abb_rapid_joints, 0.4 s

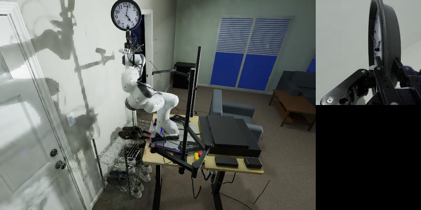R joints -107 -74 47 -137 -131 129 84, 329 -254 888, 8 -39 92, 14 -91 -39, 21. Camera -85 1192 1012, 9 -86 -50, -99 -11 1
MoveAbsJ [-107.0,-73.8,46.7,-136.6,-130.8,128.6,84.2], vmax, fine, tool0;
g_MoveTo 21.3;

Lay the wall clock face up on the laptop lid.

MoveAbsJ [-106.7,-75.2,46.4,-137.5,-130.0,127.9,84.4], vmax, fine, tool0;
g_MoveTo 0.0;
